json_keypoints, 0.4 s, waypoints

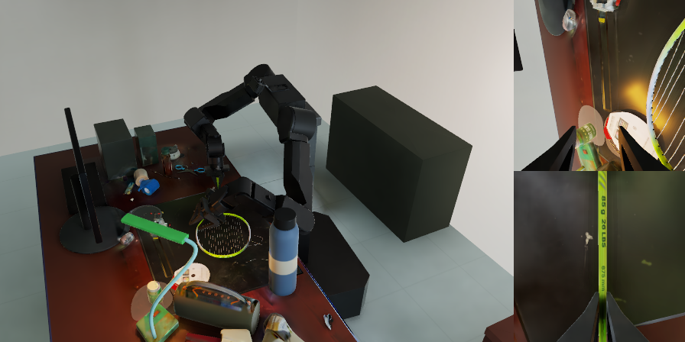R 402 75 58, 5 34 -94, 98 -17 -1, 6. L 554 376 142, 73 -12 -68, -68 1 -73, 39. Base. Camera 745 1667 1252, -25 -79 -56, -95 31 0
{"right": {"points": [395.7, 34.1, 170.4, 389.2, 77.6, 58.0, 415.0, 73.0, 57.8]}, "left": {"points": [467.1, 389.7, 223.7, 534.2, 375.8, 120.9, 574.2, 375.2, 163.9]}, "base": [0.0, 0.0, 0.000]}

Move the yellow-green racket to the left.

{"right": {"points": [391.9, 45.5, 137.0, 388.7, 87.5, 24.1, 408.3, 83.9, 24.0]}, "left": {"points": [490.0, 364.2, 227.0, 552.3, 343.6, 123.4, 589.4, 344.1, 158.1]}, "base": [0.0, 0.0, 0.003]}
